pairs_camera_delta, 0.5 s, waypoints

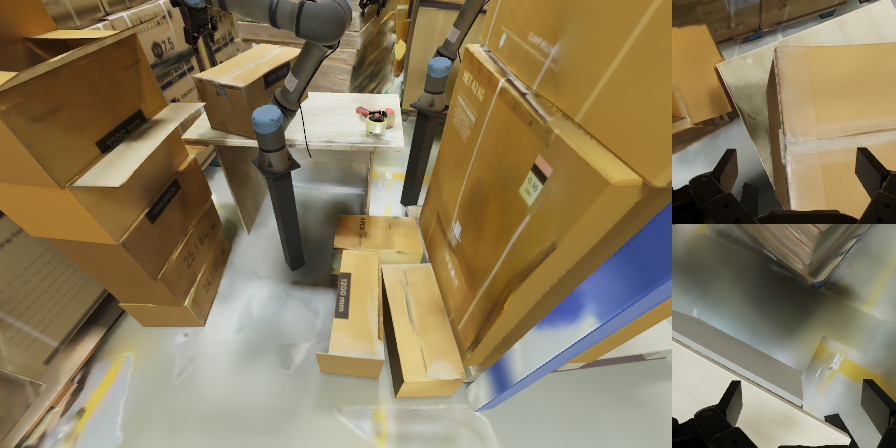R 186 -1138 1599, -16 47 87, 93 -23 30, 88. L -535 -716 1188, -21 43 88, 50 -72 48, 88. Camera 745, -2 -69 -72

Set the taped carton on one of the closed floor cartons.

R: position x=-190 y=+47 z=+14 rotation rx=-12.6 ry=+11.7 rz=+10.6 | L: position x=-12 y=+41 z=+11 rotation rx=+1.0 ry=-10.5 rz=-33.3
